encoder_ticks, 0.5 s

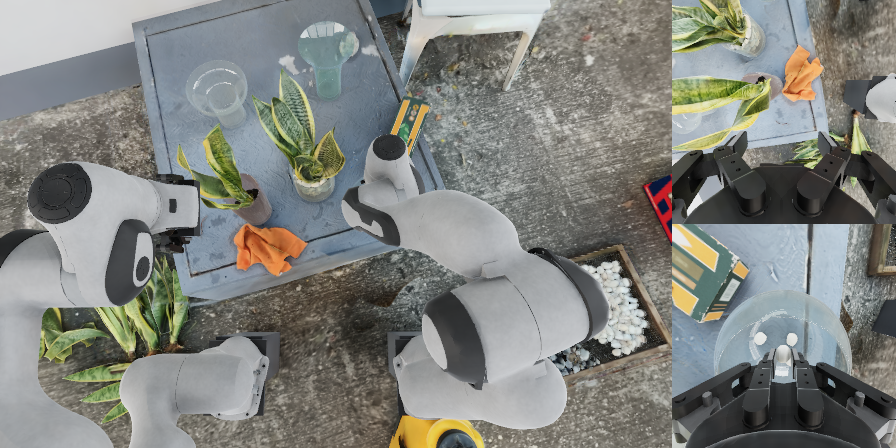R joints 9 9 8 -140 -2 148 47, 467 -138 402, -1 0 -100, -96 -28 1, 18. L joints 0 -53 -1 -147 1 106 44, 325 278 721, 20 2 -98, -98 -1 -20, 85. Camera 127 -37 1394, 26 2 -97, -1 -100 -2
2146,2146,2136,457,2025,3732,2582,18,2051,1451,2042,379,2059,3251,2548,85

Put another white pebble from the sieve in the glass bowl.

2146,2140,2137,455,2025,3729,2582,0,2051,1451,2042,379,2059,3251,2548,85
